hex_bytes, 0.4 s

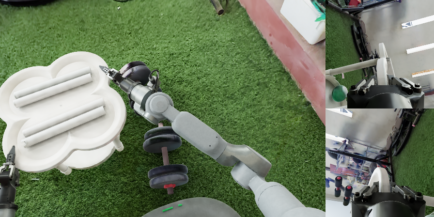R -232 760 550, -75 16 64, 28 95 10, 21. L -485 761 225, -17 12 98, 20 -97 16, 21. Camera 1245, 0 90 45, 100 0 0

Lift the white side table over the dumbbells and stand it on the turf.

565B839E881F7AF7E8FFF89E35A82080A84C805FFF
